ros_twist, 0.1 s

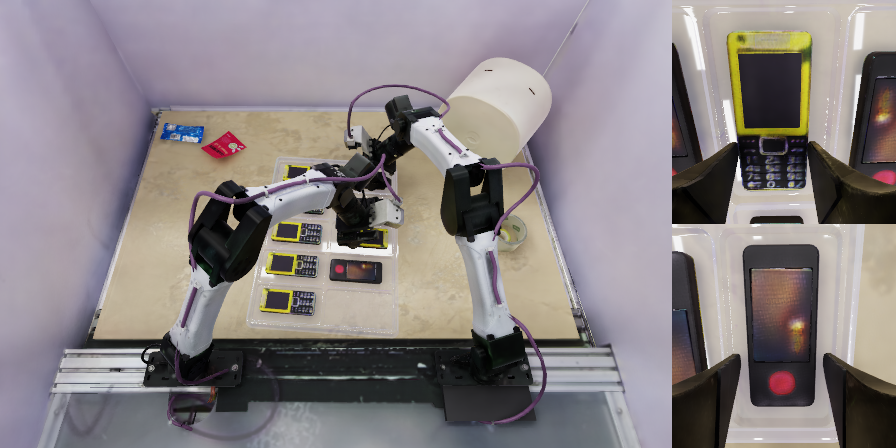R 497 -89 28, 4 60 -80, 100 -8 -1, 66. L 317 -46 23, -5 -45 -89, -100 8 1, 55. Camera -111 11 859, 48 -1 -88, 0 -100 1

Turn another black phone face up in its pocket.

right_twist: {linear: {x: 0.009, y: 0.000, z: 0.021}, angular: {x: -0.04, y: -0.07, z: 0.03}}
right_gripper: {position: 0.065}
left_twist: {linear: {x: 0.001, y: -0.007, z: -0.002}, angular: {x: 0.00, y: 0.00, z: 0.00}}
left_gripper: {position: 0.041}
